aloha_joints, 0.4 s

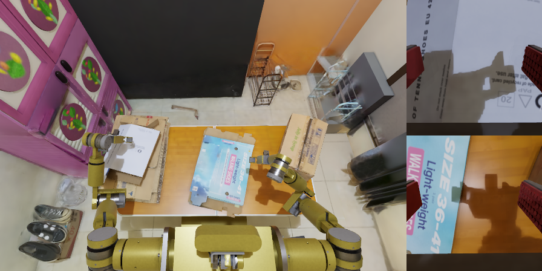R joints -60 90 -143 124 14 -130 -114, 440 -250 173, 29 2 -96, -6 -100 -4, 83. L joints -121 -68 96 -100 -27 102 -4, 587 549 162, 42 -8 -90, -12 -99 3, 83. Camera 54 49 1323, 43 2 -90, 0 -100 -2
[-2.112, -1.188, 1.673, -1.742, -0.477, 1.780, -0.078, 1.00, -1.043, 1.577, -2.495, 2.165, 0.251, -2.276, -1.985, 1.00]

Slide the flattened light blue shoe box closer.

[-2.120, -1.171, 1.652, -1.668, -0.492, 1.689, -0.006, 1.00, -1.105, 1.612, -2.576, 2.166, 0.102, -2.231, -1.998, 1.00]
